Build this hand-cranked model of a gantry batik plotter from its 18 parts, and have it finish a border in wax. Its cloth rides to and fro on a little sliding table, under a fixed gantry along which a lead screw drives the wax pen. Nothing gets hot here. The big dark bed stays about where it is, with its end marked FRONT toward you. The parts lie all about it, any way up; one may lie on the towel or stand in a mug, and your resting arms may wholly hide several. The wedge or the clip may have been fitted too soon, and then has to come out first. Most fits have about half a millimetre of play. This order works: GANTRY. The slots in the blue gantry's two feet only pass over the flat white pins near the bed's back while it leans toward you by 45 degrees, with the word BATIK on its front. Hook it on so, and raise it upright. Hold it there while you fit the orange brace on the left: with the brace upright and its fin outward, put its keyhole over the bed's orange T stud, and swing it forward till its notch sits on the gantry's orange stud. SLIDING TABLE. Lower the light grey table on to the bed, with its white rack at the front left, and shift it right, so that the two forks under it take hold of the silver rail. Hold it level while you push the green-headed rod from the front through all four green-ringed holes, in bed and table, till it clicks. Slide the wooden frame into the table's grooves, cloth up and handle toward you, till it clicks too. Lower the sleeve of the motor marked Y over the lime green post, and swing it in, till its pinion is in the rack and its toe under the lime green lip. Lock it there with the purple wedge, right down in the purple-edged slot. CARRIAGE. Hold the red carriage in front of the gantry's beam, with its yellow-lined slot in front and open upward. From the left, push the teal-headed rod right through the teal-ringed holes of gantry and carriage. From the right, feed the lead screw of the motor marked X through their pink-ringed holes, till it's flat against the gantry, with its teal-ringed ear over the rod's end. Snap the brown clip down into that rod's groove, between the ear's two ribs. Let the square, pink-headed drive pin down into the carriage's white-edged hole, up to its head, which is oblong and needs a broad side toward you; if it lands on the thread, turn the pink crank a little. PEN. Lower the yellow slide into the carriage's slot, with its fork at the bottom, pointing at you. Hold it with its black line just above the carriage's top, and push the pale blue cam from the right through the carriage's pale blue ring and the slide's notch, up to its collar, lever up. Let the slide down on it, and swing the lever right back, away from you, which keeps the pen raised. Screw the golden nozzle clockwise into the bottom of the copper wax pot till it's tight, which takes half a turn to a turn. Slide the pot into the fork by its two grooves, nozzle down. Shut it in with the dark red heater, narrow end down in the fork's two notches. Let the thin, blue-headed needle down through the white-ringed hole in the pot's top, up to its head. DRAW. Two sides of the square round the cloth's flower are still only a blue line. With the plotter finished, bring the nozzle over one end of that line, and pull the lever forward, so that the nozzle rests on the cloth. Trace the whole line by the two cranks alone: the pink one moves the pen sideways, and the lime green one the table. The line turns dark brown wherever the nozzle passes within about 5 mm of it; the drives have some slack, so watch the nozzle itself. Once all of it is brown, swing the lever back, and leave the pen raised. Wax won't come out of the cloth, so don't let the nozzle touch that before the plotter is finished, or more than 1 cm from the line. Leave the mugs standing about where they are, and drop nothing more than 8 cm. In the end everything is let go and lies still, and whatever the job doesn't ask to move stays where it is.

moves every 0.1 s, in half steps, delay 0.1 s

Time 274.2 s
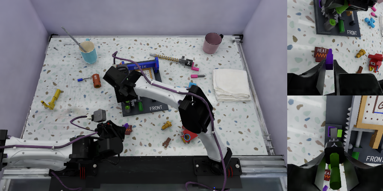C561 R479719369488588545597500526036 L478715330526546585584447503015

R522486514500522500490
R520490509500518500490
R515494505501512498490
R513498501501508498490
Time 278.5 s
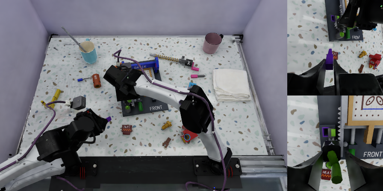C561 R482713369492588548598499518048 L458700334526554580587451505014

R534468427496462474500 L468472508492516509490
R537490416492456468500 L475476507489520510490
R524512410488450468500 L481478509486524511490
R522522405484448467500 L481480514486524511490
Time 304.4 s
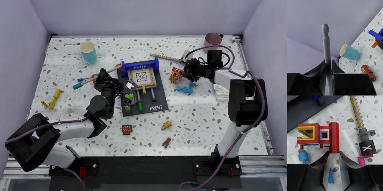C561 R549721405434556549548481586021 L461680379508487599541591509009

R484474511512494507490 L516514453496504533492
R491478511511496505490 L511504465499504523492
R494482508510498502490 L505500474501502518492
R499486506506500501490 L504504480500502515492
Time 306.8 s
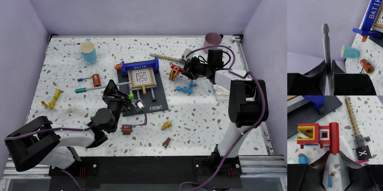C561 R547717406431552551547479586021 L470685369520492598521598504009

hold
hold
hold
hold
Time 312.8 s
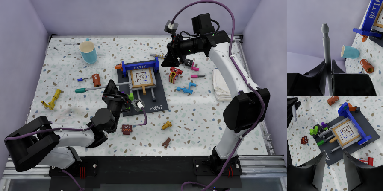C561 R515670385416552511528526592040 L470685369520492598520598504009

R426488444443488506500
R425490452447488507500
R420492454450486509500
R423494458455486509500
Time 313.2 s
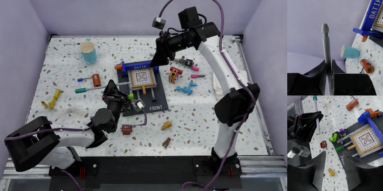C561 R503665379413549497521544587040 L470685369520492598520598504009

R417506464461486509500
R419516471466486509500
R421524481472488510500
R438522493480490506500
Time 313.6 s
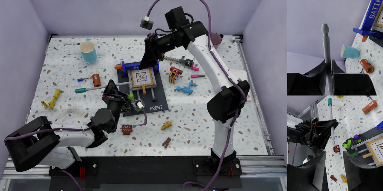C561 R493664374411543484513557581040 L470685369520492598520598504009

R454530495483494504500
R470536494487496501500
R475542491487496499500
R478546486486496496500
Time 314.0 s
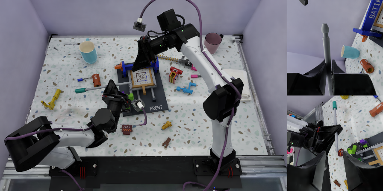C561 R488667373411541481511561578040 L470685369520492598520598504009

R480536485488496497500
R482530486490496498500
R485530485493496497500
R485528485493496497500
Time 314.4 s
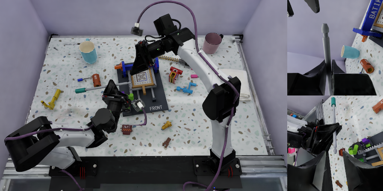C561 R487671372411541479512564576040 L470685369520492598520598504009

R486526483493496497500
R489520486494498498500
R491514490
R492510492
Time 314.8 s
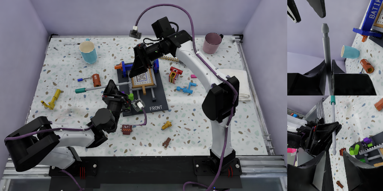C561 R486673371412542478512566574040 L470685369520492598520598504009

R494504493
R495504491
R495504491
R495504491
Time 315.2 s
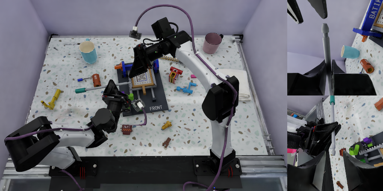C561 R485674371412541477512566574040 L470685369520492598520598504009

R496502494
R499502497
hold
hold
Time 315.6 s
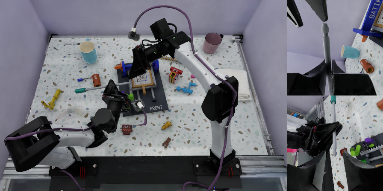C561 R485674370412542477512566574040 L470685369520492598520598504009

hold
R484510497502500501500
R470520494503502503500
R462522492505502504500
R464520493506502502500
R470512498507502503500
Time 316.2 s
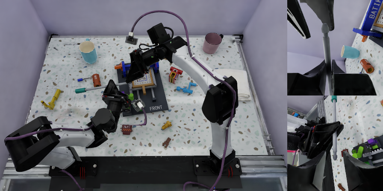C561 R480678366412540475510567573040 L470685369520492598520598504009

R480510502506504502500
R485510500
R487510501503502499500
R487510499
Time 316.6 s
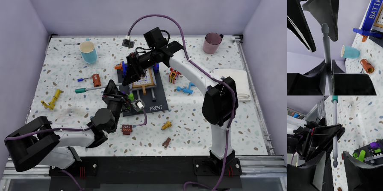C561 R478680365412540475510567573040 L470685369520492598520598504009

R487512499
R487514499
R491512500
R494504504
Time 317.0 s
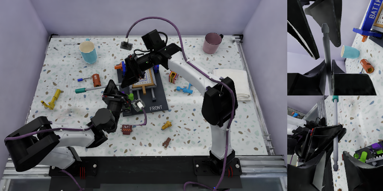C561 R477682364412540474509568573040 L470685369520492598520598504009

R497498507
R497498507
R497498507
R497500507
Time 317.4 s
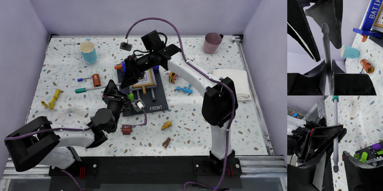C561 R477681364412540475509567573040 L470685369520492598520598504009

R498502506
R498500504
hold
hold
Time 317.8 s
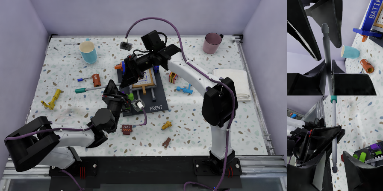C561 R476682364412541476511566574040 L470685369520492598520598504009

hold
hold
R500498500500500500461
R500498500500500500461
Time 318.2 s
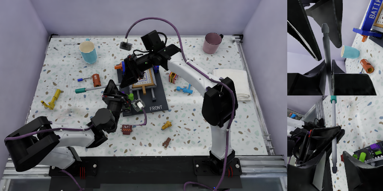C561 R476682364412541476511566574027 L470685369520492598520598504009

R500498500500500500474
R500498500500500500491
R500498500500500500491
R500498500500500500491
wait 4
L500500500500500500530
L500500500500500500529
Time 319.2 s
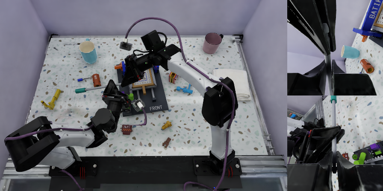C561 R476682364412541476511566574010 L470685369520492598520598504010

L500500500500500500527
hold
hold
hold
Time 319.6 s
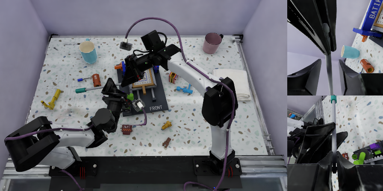C561 R477682365412542477512566574010 L470685369520492598520598504037

hold
L493500501500496500500
L487500501500490500500
R502498494501494503491 L490496474500492500500
R505500489501492503491 L497492446502494496500
R535500489501490503491 L504498436498500499500
R563500490503490503491 L501506442494502504500
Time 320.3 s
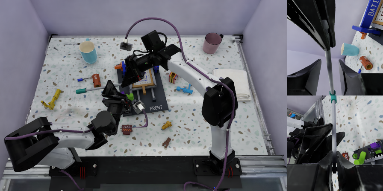C561 R477682364413542476512566574010 L471685363520492598520598504037

R588500493502492505491 L496516455492500509500
R585500496502494505491 L495522465491500511500
R589506495499494506491 L489524471490500509500
R589512491499492506491 L481518474488500503500
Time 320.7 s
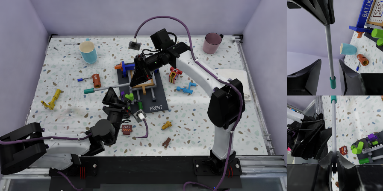C561 R488680365412542477510563577010 L471686357522496597516599501037

R598518486496492505491 L474512474487500499500
R578516486496492505491 L481510479488500497500
R578502490500492509491 L485508480486502496500
R578492490505490513491 L486504481486502496500
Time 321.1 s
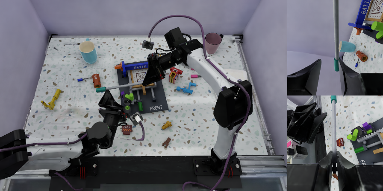C561 R500680365412543477510562578010 L468685354522498598519598497037

R572490490503492512491 L488496482487504494500
R580494496503492512491 L486492481486504492500
R581500498504492515491 L486496481483502493500
R581498509509492519491 L487502479479504493500
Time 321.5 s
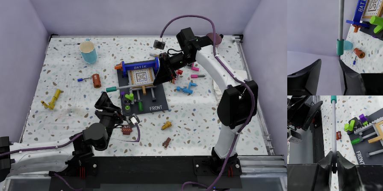C561 R512680366412542478507558581010 L465684351524502597522597492037

R580502522512496523491 L485504478477504492500
R538508519514492523491 L485510480475504493500
R497514512517488525491 L486514481472506494500
R455512502510488522491 L484516482469504495500
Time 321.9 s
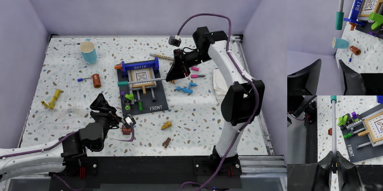C561 R522679370410540482503547588010 L462683348525509596527595484037

R432508496505490519491 L481520483467502495500
R420512498500494515491 L478518481463500490500
R419506500500498511491 L476520479459500489500
R418494503500500511491 L476520479454498486500
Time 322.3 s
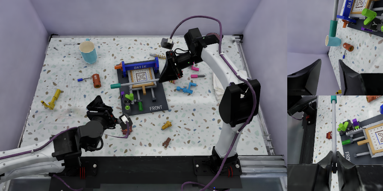C561 R511681369410537479496543590010 L460684346528523593529591469037

R415490504500500511491 L479522478449496487500
R415496496499498508491 L479520478444494482500
R420502489498498506491 L482520477445492480500
R443508490 L485520478455494483500
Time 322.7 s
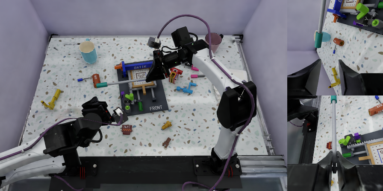C561 R498678367409533477491540591010 L457684345527540588537580452037

R470510500 L488518477456494481500
R491512507 L488512477453492477500
R500514509 L486502481450486474500
R502518505 L489498480449484471500
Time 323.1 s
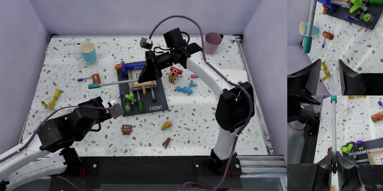C561 R493677366408532477491540591010 L453685344525554580547565441037

R505518504 L493504477450484469500
R506520502 L493506475448484469500
R504516502 L495504476449482467500
R503510503 L497500477452480466500
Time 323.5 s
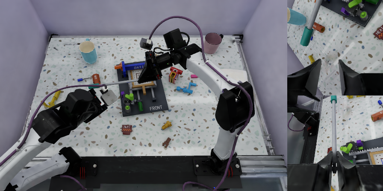C561 R494679366408533477492542591010 L450685343524568569561545435037

R502504505 L500498480453480467500
R503500503 L501496483455480467500
R501504503 L501498487464482473500
R499506502 L503500488472486479500
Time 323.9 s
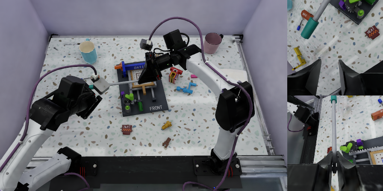C561 R493679366408533477492541591010 L448685344524578558574524437037

R499510502498498499491 L503504488477490483500
R499512502 L499500493482490486500
R499512502 L499496497486490487500
R499512502 L503494497491494490500
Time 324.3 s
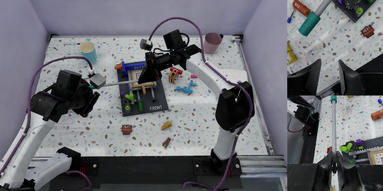C561 R493679367408533477492541591010 L446687343525582552579514440037

R499512502 L507490494495498491500
R499512502 L507488494497500492500
R499512502 L504488495498498495500
R499512502 L504486495
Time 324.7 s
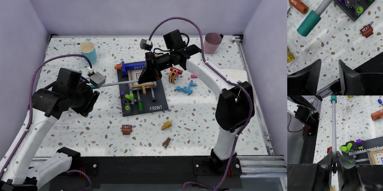C561 R493679367408533477492541591010 L447687343526583549579511440037

R499512502 L504488495
R499512502 L504494495
R499508502 L503500497
hold
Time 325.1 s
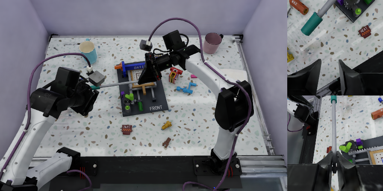C561 R493681367409533476492542590010 L447686343526583549580510441037

R500496500
R500492500
R500492500
R500492500
R500492500
R500492500
R500492500
R500494500
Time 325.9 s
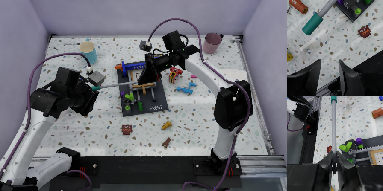C561 R493681367409533476492543590010 L447686343526583549580510441037

R500496500
hold
L496500500489492491500
L494500499477484483500
L493500497467476475500
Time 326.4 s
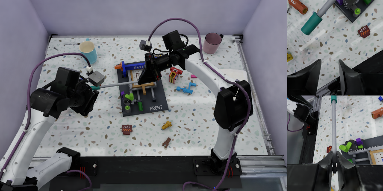C561 R493681367409533476492542590010 L446686343527583548582507443037

L494502493460472472500
L497504486457472468500
L501502483457472468500
L502496481458472466500
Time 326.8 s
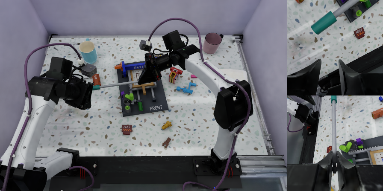C561 R493681367409533476492542590010 L444687345530588537590487458037

L504496480459470465500
L504496482457468464500
L505496483459468465500
L507492483459468465500
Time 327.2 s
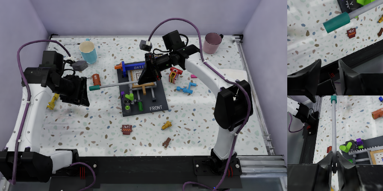C561 R493681367409533476492542590010 L442687346537589526592468477037

L508492486459468465500
L507490488459466465500
L507490490461466465500
L507488490461464465500
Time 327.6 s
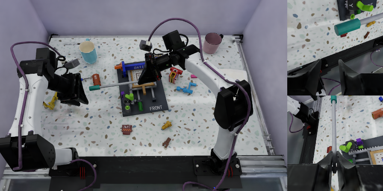C561 R493681367409533476492542590010 L441687347547587517588452503037

L506486492461464465500
L507486494461464464500
L509486495461464464500
L509486493460464463500
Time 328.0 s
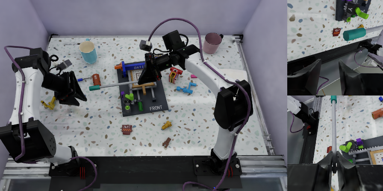C561 R493681367409533476492542590010 L440687348554583513580445524037

L511486494460464463500
L511484494458462460500
L511484496458462460500
L512484497458462460500
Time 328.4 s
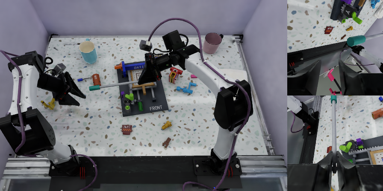C561 R493681367409533476492542590010 L439687350563577511566440546037

L512488497457462459500
L514488497456460457500
L513488499454460456500
L514488504456460455500
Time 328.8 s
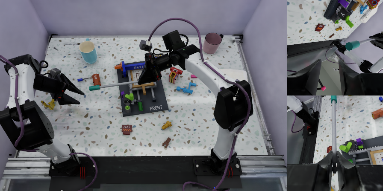C561 R493681367409533476492542590010 L438688352571570511547441565037

L513488510456458455500
L513490515458458456500
L510490522462458457500
L508488527465458456500
